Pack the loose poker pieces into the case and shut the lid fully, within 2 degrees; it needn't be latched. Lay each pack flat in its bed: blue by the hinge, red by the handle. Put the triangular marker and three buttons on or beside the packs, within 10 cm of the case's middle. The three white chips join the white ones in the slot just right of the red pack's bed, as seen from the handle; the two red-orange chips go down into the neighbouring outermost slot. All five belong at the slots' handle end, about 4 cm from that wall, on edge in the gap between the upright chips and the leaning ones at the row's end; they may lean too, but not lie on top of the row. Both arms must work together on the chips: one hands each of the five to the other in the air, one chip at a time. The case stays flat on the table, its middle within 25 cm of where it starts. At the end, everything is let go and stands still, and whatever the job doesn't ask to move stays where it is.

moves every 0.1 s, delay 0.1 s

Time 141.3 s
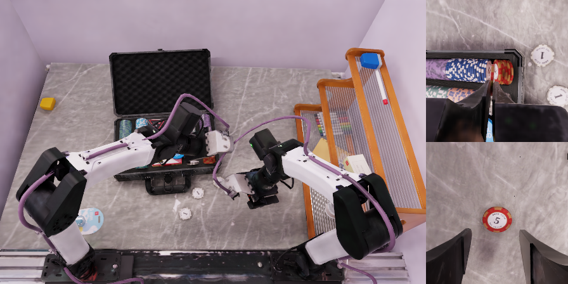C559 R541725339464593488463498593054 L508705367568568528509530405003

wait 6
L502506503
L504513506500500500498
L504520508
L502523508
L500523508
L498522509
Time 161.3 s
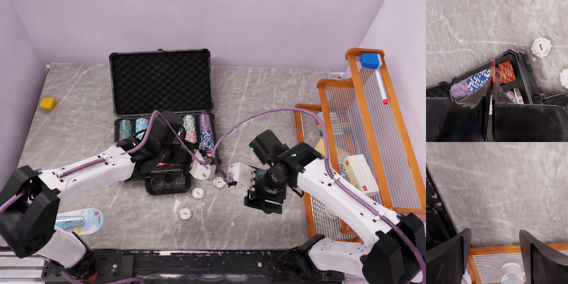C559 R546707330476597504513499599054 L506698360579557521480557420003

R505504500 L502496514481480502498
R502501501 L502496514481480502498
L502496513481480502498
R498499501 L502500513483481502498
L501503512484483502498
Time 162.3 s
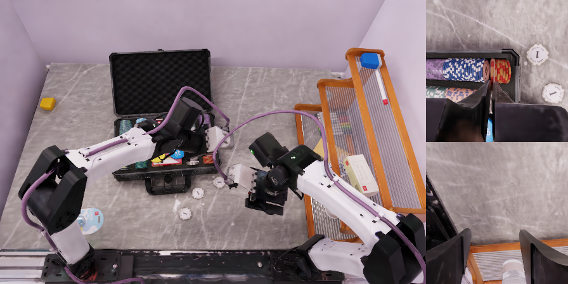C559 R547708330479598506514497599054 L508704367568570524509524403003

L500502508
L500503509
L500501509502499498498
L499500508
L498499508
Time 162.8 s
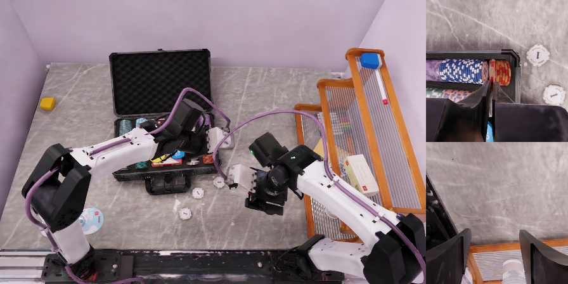C559 R547708330479598506514497599054 L509706367568570523509524403003

L498497507
L498497507
L499498505
L500498503
hold
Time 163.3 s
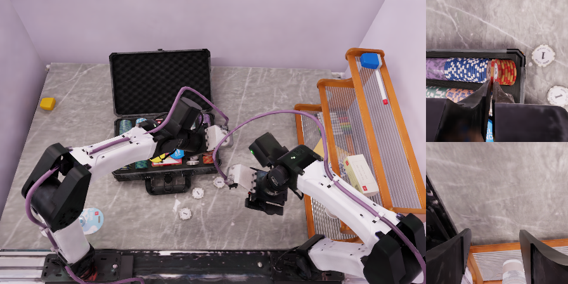C559 R547708330479598506514497599054 L508706369568569525511525404003

hold
hold
R499500500 L500508502
R498500500499499501500 L499517504
R497500500 L498524505
R496500500 L499528505
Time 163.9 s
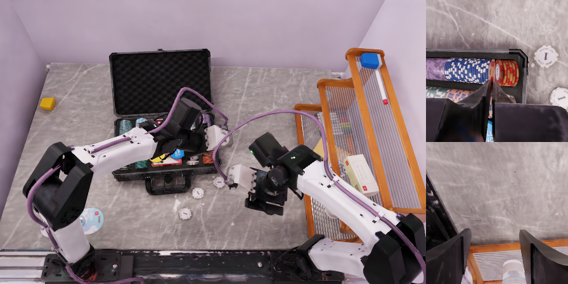C559 R547708330479598505514498599054 L508709370568569526511525404003

R495500500 L501522505
R495500501 L503515506502502499498
R495500501500499500500 L503513503
R495500502 L501512502
R494500502 L501508500501501500514
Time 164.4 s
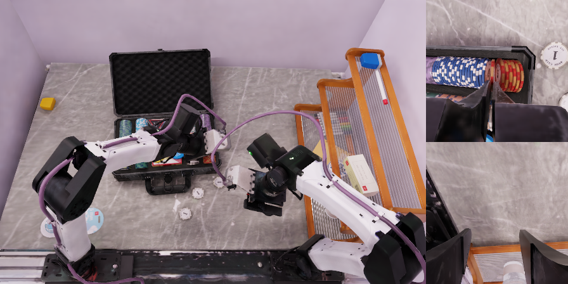C559 R546708329478598505513498599054 L507717372568569526512524404003

R494500503 L500504500501501500506
R494500503500499500500 L499503500501501500505
R494499504 L499503500
R494499504 L499491497
R494498504 L499479493
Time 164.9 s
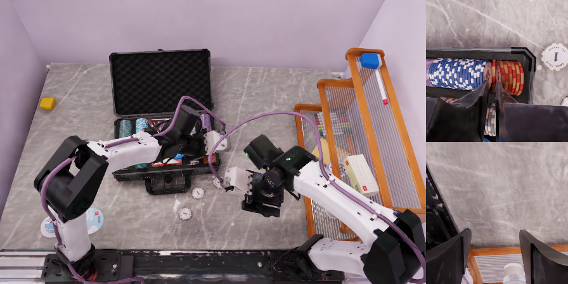C559 R545709328479598503512499599054 L508718372568568526512525404008

R493497505 L500467490
R493497505501499501500 L500455487
R493497505 L491451484506506500500
R492496506 L481451484512512499500
R492496506 L472457482517517498505
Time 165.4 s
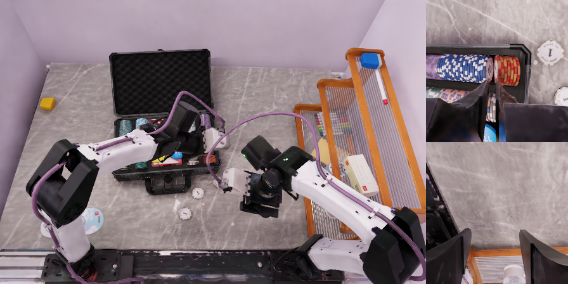C559 R544710328479598503511500599054 L506710370568568526510526404008

R492496506 L467466479518520499505
R481495506502497502500 L465472480519521499506
R470495506502495502500 L468473480520523499500
R461495506502493503500 L469473478520524499505
R457495508502494504500 L470472477520525499500
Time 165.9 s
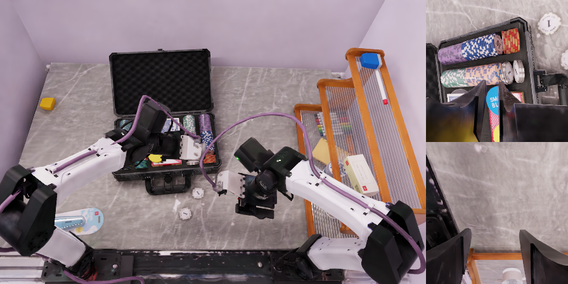C559 R541710327479598501507500600054 L495700366574561527496545411013

R457494508503495504500 L470473476520525499506
R457494508503495504500 L471475474520526499500
R456494507502494504500 L471477472519526499506
R457495507502494504500 L472479470518526499500
R453495507502493504500 L473480468515525499505
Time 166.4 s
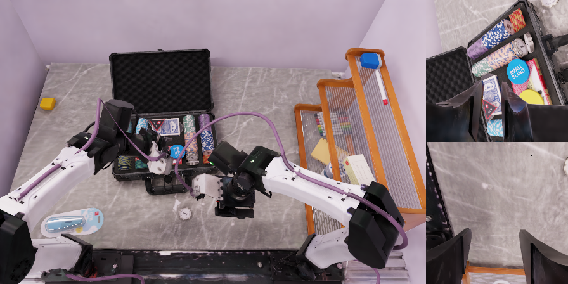C559 R525711327478598498496501600054 L480689363581553525477568431021

R449495505502492505500 L473481467511524498500
R460494506502495505500 L484486470506519498500
R459495505502495505500 L489482473496512495500
R458495505501494504500 L493480475487506494500
R463495505501495504500 L495482479486502494500
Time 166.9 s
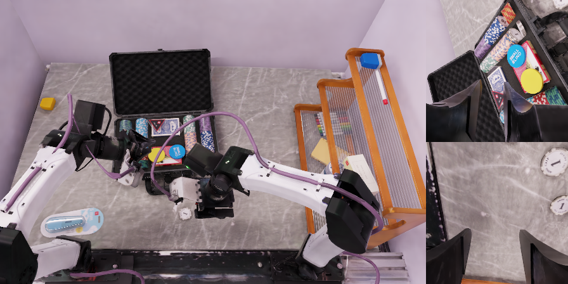C559 R511711327476597497486500599054 L469685357585551516466575443024

R459497504501493504500 L493484481482499494500
R460498503501493503500 L493489478477498494500
R453501504501492504500 L490487480473495493505
R450505502501491504500 L490485481471494493505
R465505502501493503500 L495488480476496494500
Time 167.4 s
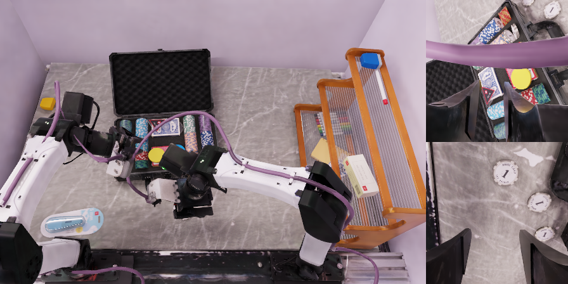C559 R496712327474597494478500598054 L464681356586550512472565430027

R473510504501494503500 L500490480481498495500
R478512506502495504500 L503492482487500495500
R479513506502495504500 L504491485490500496500
R482514506502496503500 L504491488492500496500
R486514505502496503500 L504490489493500496500
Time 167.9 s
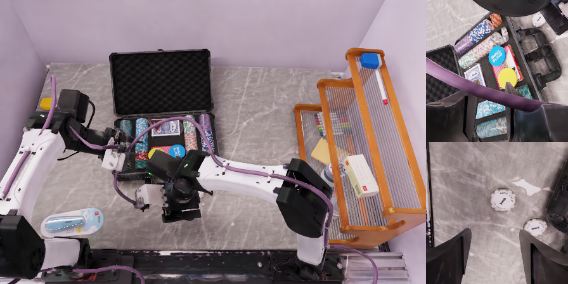C559 R489718326474596493474500597054 L463681353587549508475556421029

R490513505502497503500 L504492491494500497500
R492512504502497502500 L503495492496500498500
R495514503501497501500 L502498494497500499500
R496514503 L501499496
R497515502 L501499498
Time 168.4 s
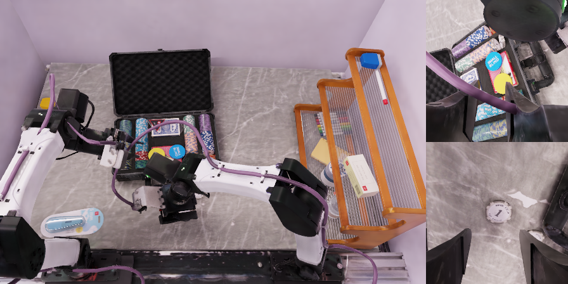C559 R487721327472596494474499596054 L464679351588547506478552417029

R498514502
R497510502
R497507502
R497505502
R497505502
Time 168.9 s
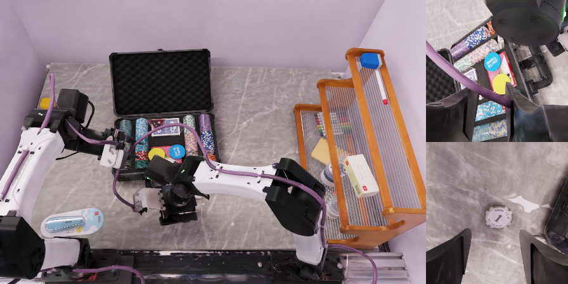C559 R487724327472596494473499596054 L464679351588547505478551417029

R498505502
R498505502
R499504502
R499502501
hold
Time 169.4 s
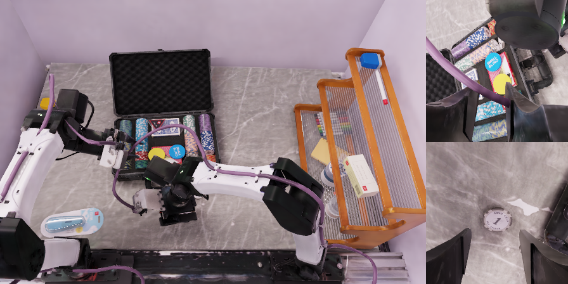C559 R487725327473596493472499596054 L464678351588547506478552417029

hold
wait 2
R502505501
R504508502
R505510502
R504511501
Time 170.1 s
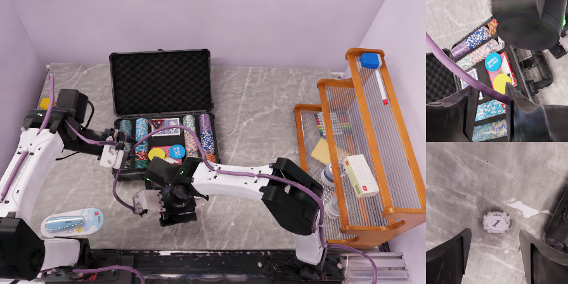C559 R486726327472596493471498596054 L464678351588547506478552417029

R501510501
R500510502
R501510502
R501510501
R501509501
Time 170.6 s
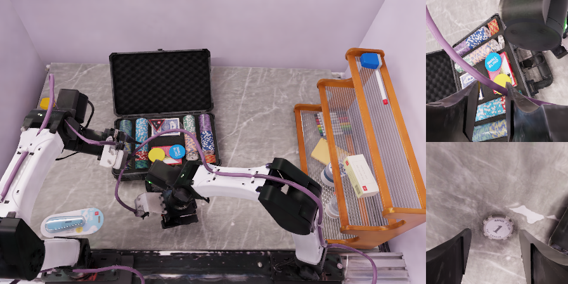C559 R487730327472596493470498595054 L464678351588547506478552417029

R501506501
R501504501
R501502501
R502502501
R502502501
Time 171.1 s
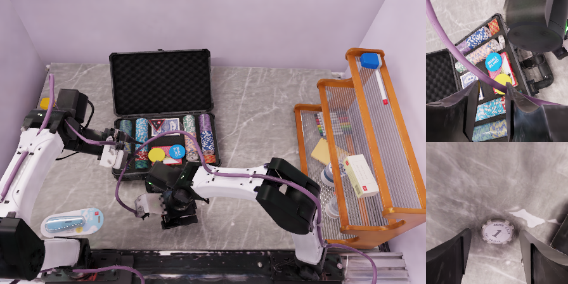C559 R487731327472596493470498595054 L464678351588547506478552418029

R502502501
R502502501
R502501501
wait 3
R501502502500501500478
R502503504500501500478
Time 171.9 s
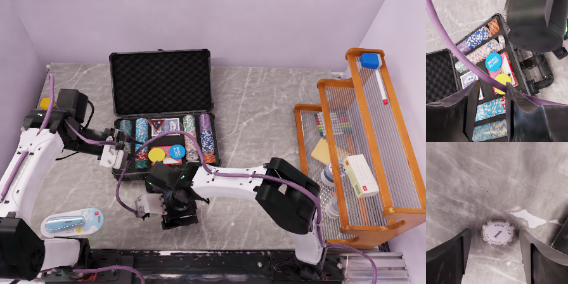C559 R487732327472596493470498595052 L464678351588547506478552418029

R502503503500500500478
R502503501500500499488
R502503501500500499489
R502503501500500499489
R502489501
R502475501
R504462502
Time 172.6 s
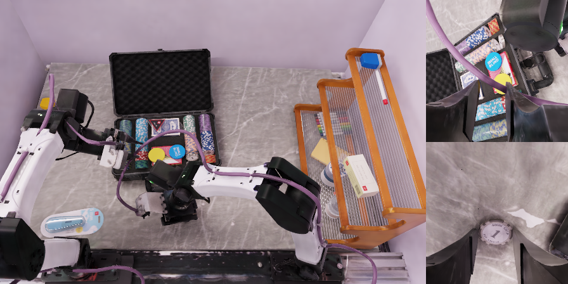C559 R487732328472596493471499596038 L463678351588547506478552418029

R502449504500500501490
R503441510499499506490
R508438513497499510490
R516443519494499514490 L509503499506504500500
R521449522491498516490 L519506499513507500500
